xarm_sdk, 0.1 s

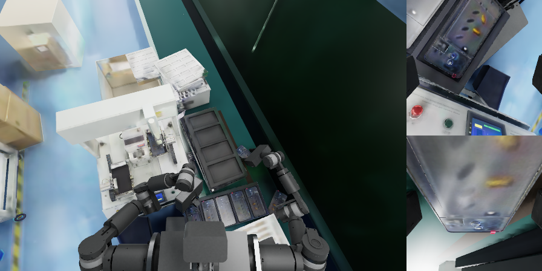R 569 -298 19, 37 37 -85, -70 71 1, 86. L 211 65 183, -38 0 -93, -74 60 30, 86. Camera 60 12 1284, 46 -1 -89, 0 -100 1
right.set_servo_cartesian([568.7, -297.8, 19.2, 179.6, 31.7, -135.7])
right.set_gripper_position(850)
left.set_servo_cartesian([210.9, 64.9, 183.4, 161.8, -12.8, -124.5])
left.set_gripper_position(850)

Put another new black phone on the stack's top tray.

right.set_servo_cartesian([569.2, -296.9, 16.7, 179.8, 31.9, -135.6])
left.set_servo_cartesian([211.0, 64.8, 183.6, 161.9, -12.8, -124.5])
